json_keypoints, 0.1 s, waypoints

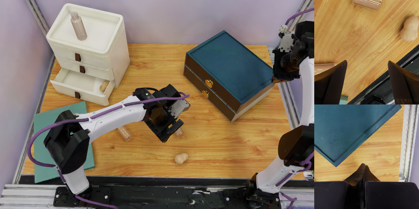R 363 -370 267, 48 -3 -88, -6 -100 0, 0. L 221 27 112, 14 -28 -95, -78 -62 7, 68. Camera -155 30 960, 51 1 -86, 2 -100 0
{"right": {"points": [305.5, -367.0, 372.3, 363.3, -360.4, 266.9, 362.0, -380.3, 266.8]}, "left": {"points": [204.1, 60.6, 226.4, 186.9, -0.6, 115.5, 255.2, 54.1, 109.5]}}

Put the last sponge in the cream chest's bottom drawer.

{"right": {"points": [306.0, -367.7, 373.1, 363.1, -360.4, 267.4, 362.0, -380.4, 267.3]}, "left": {"points": [183.9, 2.9, 223.8, 151.3, -34.1, 105.7, 225.5, 15.2, 103.4]}}
